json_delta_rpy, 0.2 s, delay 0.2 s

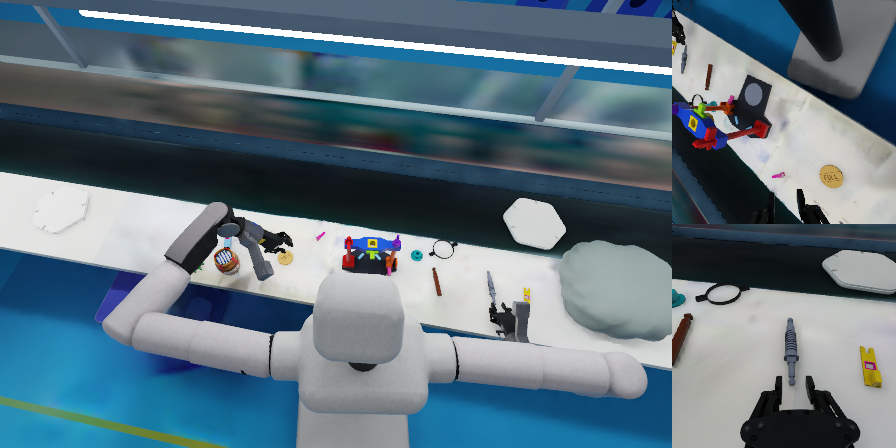R 238 -499 39, 84 -1 -53, -1 -100 0, 28. L 364 233 244, 12 -48 -87, -37 79 -49, 27. Camera -113 34 1297, 47 3 -88, 2 -100 -2

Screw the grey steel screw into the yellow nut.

{"right": {"position": {"x": 8.8, "y": 0.3, "z": -5.9}, "grip": 0.38}, "left": {"grip": 0.40}}
